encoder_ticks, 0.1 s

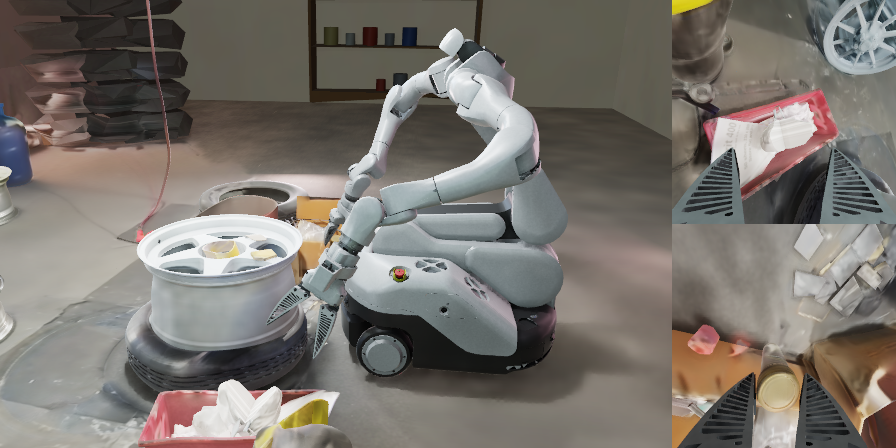R joints 15 -59 -126 -106 -25 -46 36, 436 -398 192, 33 -30 -90, 86 49 15, 61. L joints 115 65 -42 -106 -142 0 40, 378 626 369, 49 24 -84, 87 -24 44, 118. Camera 109 1775 1073, 14 -93 -34, -99 -15 0
2220,1372,616,847,1767,1520,2462,61,3362,2784,1565,843,435,2053,2504,118

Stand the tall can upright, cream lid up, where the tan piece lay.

2161,1381,636,912,1776,1580,2407,54,3362,2784,1565,843,435,2053,2504,120
